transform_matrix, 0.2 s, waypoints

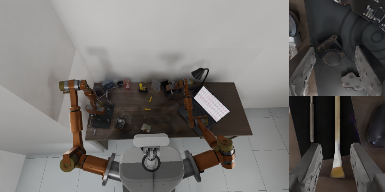R 680 -262 125, 37 6 -93, 17 -98 1, 22. L 464 461 59, -1 12 -99, -18 -98 -12, 31. Camera -98 27 1446, 47 -1 -88, -4 -100 -1
right matrix: 0.910 0.175 0.375 0.680 0.163 -0.985 0.061 -0.262 0.380 0.005 -0.925 0.125; gripper: 0.022
left matrix: 0.983 -0.183 -0.006 0.464 -0.181 -0.976 0.123 0.461 -0.028 -0.120 -0.992 0.059; gripper: 0.031

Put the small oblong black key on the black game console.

right matrix: 0.914 0.169 0.370 0.679 0.158 -0.986 0.059 -0.263 0.374 0.005 -0.927 0.119
left matrix: 0.984 -0.178 -0.010 0.465 -0.176 -0.976 0.126 0.461 -0.032 -0.122 -0.992 0.073
